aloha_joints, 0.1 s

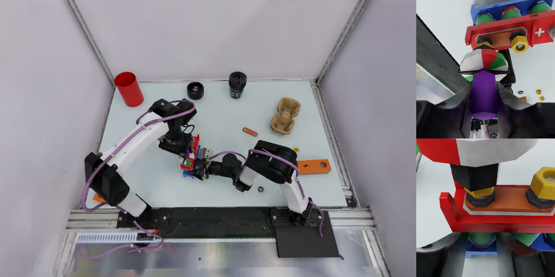R joints 57 122 36 82 -21 -1, 200 122 69, 20 98 -6, 98 -20 0, 36. L joints -37 89 86 -88 -1 -105, 198 122 202, 1 1 -100, 93 -37 0, 26. Camera -183 30 969, 51 1 -86, 0 -100 -2
[-0.645, 1.558, 1.503, -1.529, -0.017, -1.825, 0.29, 0.997, 2.125, 0.630, 1.436, -0.370, -0.018, 0.41]

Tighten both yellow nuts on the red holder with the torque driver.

[-0.645, 1.555, 1.484, -1.514, -0.017, -1.827, 0.14, 0.997, 2.125, 0.630, 1.436, -0.370, -0.018, 0.23]
